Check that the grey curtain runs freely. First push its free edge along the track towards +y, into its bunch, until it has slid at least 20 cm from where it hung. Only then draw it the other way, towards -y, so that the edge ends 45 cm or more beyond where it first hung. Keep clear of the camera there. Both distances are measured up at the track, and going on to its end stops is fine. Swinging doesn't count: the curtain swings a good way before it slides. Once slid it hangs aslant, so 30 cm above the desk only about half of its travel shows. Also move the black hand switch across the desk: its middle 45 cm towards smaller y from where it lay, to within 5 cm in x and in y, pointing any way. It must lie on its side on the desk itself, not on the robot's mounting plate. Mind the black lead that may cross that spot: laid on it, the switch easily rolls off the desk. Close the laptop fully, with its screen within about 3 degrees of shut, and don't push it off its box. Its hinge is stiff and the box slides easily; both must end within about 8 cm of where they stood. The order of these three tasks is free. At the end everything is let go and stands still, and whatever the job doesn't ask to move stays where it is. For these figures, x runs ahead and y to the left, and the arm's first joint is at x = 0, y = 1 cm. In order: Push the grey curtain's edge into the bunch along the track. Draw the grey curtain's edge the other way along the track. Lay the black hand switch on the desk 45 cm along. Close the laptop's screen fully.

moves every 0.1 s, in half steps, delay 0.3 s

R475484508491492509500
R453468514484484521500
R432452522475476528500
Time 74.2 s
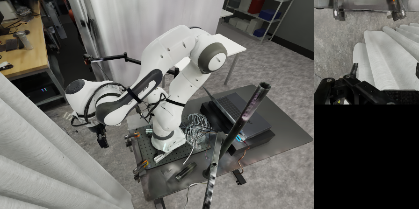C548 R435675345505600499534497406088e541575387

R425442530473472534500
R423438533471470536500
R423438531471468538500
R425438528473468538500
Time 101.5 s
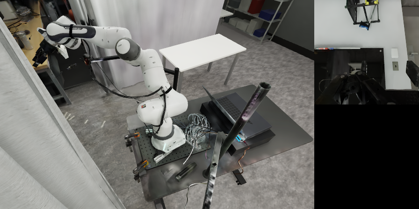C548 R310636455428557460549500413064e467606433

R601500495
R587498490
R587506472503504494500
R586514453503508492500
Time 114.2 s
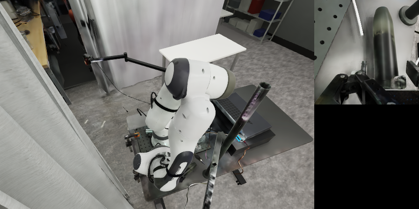C548 R534737324564576509553464423064e532577342

R510508497
R512510495
R512508495
R507504493
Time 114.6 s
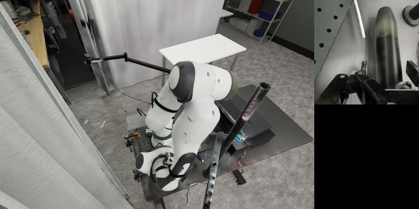C548 R535739325563577509554465423064e535579341

R505502490
R503498488
R503498488
R503498488
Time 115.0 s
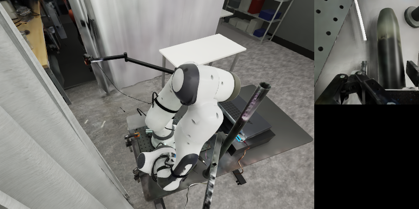C548 R536740326563577510554465423064e537580340

R503498488
R503498490
R503498492
hold
hold
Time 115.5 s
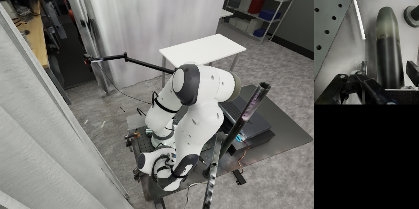C548 R537740325563577509554464424064e537580340

hold
hold
hold
R500498502500500500460
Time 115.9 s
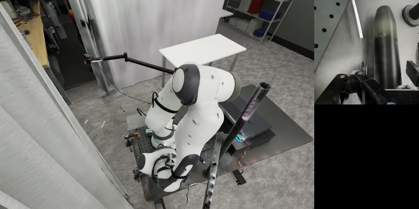C548 R537740324563577509554464424064e537580340

R500498502500500500460
R500498502500500500460
R500498502500500500460
R500498502500500500460
R500498502500500500460
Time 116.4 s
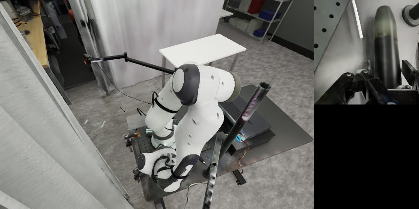C548 R537740324563577509554464424041e537580340

R500498502500500500460
hold
hold
hold
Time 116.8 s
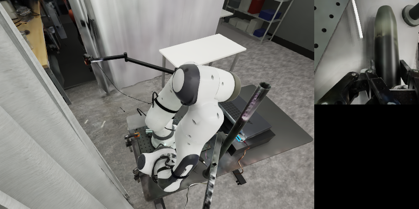C548 R537740324563577509554464424041e537580340

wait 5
R500486496
R501474494
R479448470510488499490
R459426446522480496490
R428414431528474498490
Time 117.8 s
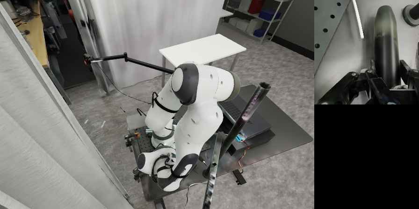C548 R536739324563577508555464424041e534578342

R404412423528472502490
R401422443526474504490e495504488
R403434465523476508490e518512483
R407444482523476512490
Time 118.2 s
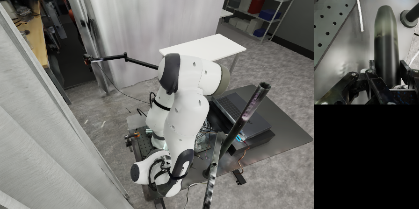C548 R527729318561575525565471430041e525574344

R430462494519482512490
R416452501519480516490
R395440509518474520490
R374424517516470525490
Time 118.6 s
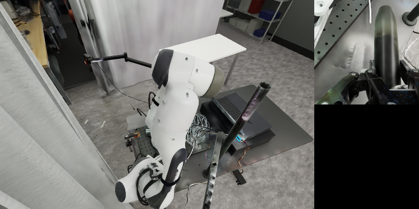C548 R514720313556574536573476436041e522573344

R368412522514470527490
R373406533507470529490
R378402545503468530490
R382398558497468532490
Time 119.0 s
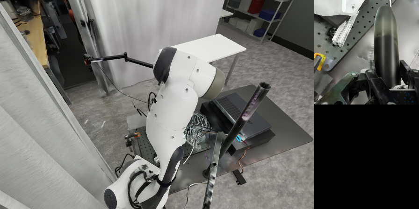C548 R498712316545576546582484445041e524573346

R386394568495470534490
R392390583491472535490
R400388591487472535490
R411386601483474535490
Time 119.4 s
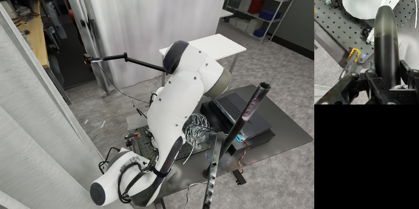C548 R481700322532581549589491456041e534574352

R418386607479476534490
R447412580485482529490
R472438550492488523490
R492462523501492516490
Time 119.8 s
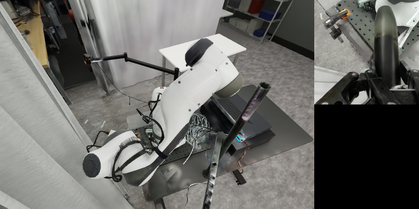C548 R466687335518588544594498466041e549580360

R497472512503496512490
R497476506503496510490
R498476504503498508490
R498478504503498508490
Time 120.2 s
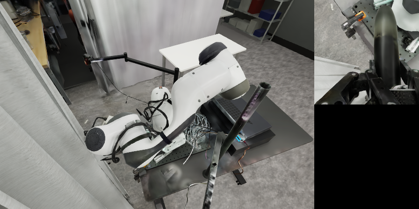C548 R463683341510591540595502470041e560586365

R498482502503498506490
R498488502
R498494500
hold
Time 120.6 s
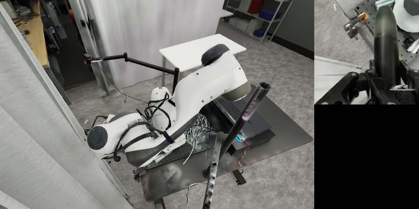C548 R463680341508591541595505470041e562589366

hold
hold
hold
hold
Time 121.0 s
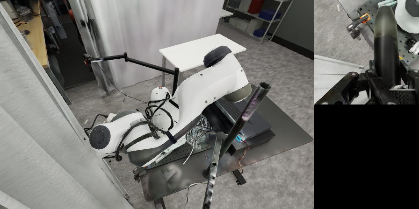C548 R463679342506591541596507471041e564590366

hold
hold
hold
hold
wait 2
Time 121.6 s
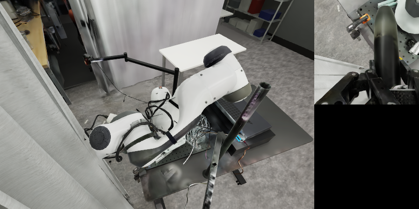C548 R463680342506591542596507472041e564590366

hold
hold
hold
hold
